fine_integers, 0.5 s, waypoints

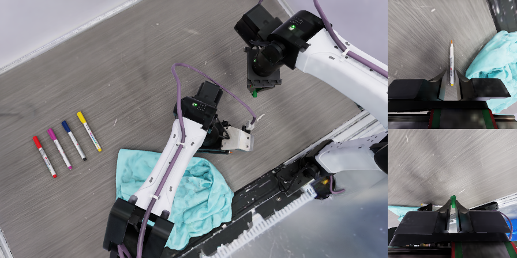R 269 -261 121, 14 -10 -98, -52 -85 1, 13. L 207 -82 27, -39 -24 -89, -74 65 15, 25. Camera 157 2 752, 16 -10 -98, -53 -85 0
26926,-26141,12088,29582,-8356,2574,1285,20676,-8158,2695,11380,-24108,648,2522

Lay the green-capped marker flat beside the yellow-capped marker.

26878,-26135,12099,29595,-8404,2599,0,20531,-7973,2085,11613,-24124,665,2476
